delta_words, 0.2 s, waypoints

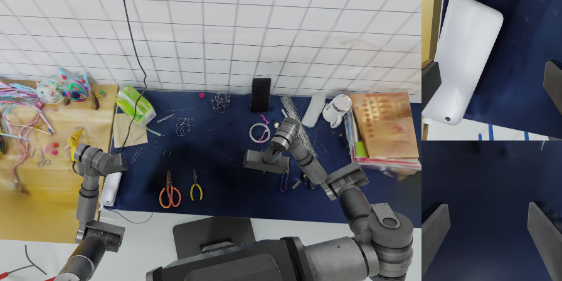R 193 1227 258, -7 99 -7, 98 6 -17, 45. L -378 1185 241, 0 100 0, 98 0 21, 61. Camera 1287, 0 95 30, 100 0 0

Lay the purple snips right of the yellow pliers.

R right 90 tipaway 3 cw 5 tipright 3 open 1 L right 1 tipaway 0 close 1
